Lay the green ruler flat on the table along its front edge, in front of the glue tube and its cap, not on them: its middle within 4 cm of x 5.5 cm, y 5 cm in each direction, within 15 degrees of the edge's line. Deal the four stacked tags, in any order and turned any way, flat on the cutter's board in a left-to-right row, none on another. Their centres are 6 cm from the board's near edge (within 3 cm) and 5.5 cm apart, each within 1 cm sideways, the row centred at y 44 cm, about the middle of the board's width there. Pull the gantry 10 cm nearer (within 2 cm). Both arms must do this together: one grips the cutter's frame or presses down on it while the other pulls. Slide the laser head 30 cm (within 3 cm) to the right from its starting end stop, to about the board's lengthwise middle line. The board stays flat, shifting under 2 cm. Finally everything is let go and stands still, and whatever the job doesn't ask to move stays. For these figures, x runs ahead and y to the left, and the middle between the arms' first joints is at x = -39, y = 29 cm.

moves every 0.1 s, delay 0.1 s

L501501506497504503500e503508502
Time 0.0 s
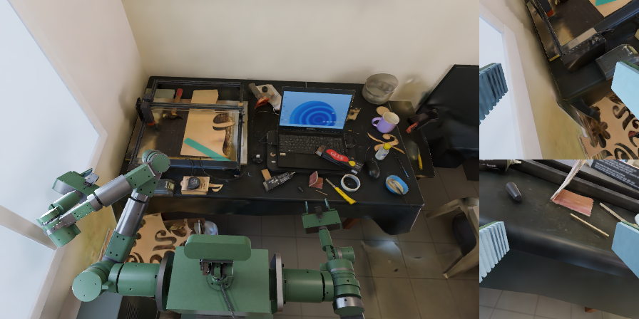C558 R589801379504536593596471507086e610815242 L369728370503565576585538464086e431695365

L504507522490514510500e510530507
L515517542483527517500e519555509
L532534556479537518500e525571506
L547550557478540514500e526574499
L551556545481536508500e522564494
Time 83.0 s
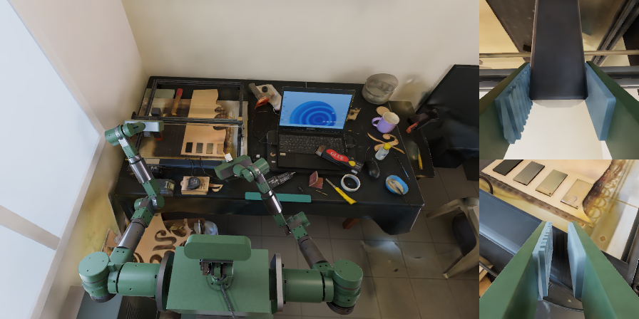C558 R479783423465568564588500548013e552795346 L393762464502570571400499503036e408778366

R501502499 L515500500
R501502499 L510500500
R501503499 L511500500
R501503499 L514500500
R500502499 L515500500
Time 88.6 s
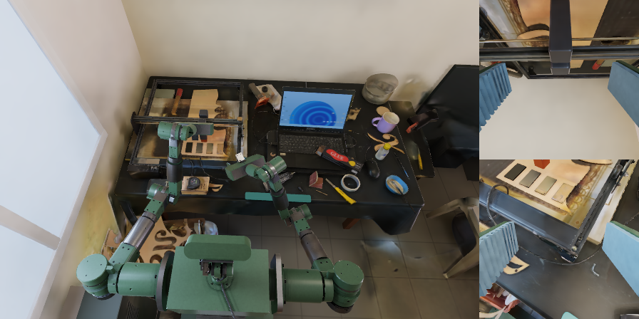C558 R493763410466570563588500547070e553787354 L452740443502570571400500503080e426765368

hold
hold
hold
hold
hold
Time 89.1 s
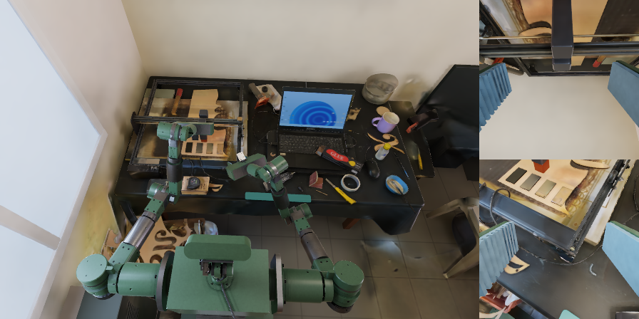C558 R494762410466570563588500547070e553786355 L452739443503570571400500504080e427764368

hold
hold
hold
hold
hold
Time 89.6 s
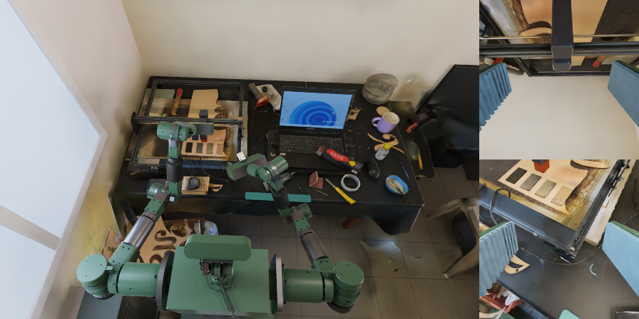C558 R494762410466570563588500547070e553786355 L452739443503570571400500504080e427764368

hold
hold
hold
hold
hold
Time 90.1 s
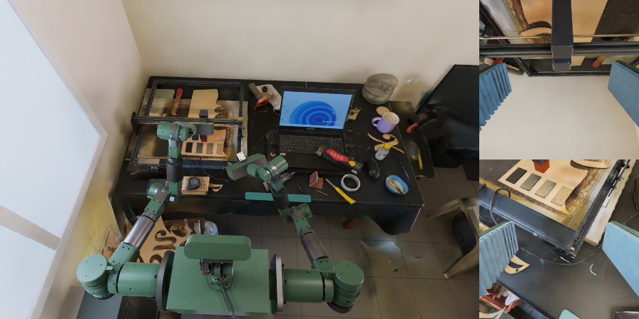C558 R494762410466570563588500547070e553786355 L452739443503570571400500504080e427764368

done
